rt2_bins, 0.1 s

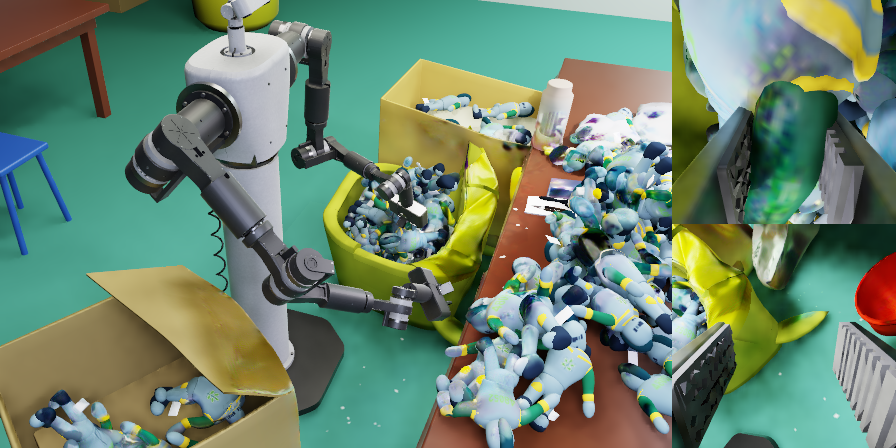R 599 -19 490, 24 77 -59, 60 -59 -53, 46. L 390 434 390, 3 40 -92, -92 36 12, 24. Camera 824 -1538 1767, -28 78 -56, 94 34 0

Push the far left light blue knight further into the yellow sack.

0 128 128 128 128 128 128 115 128 129 128 128 128 128 255
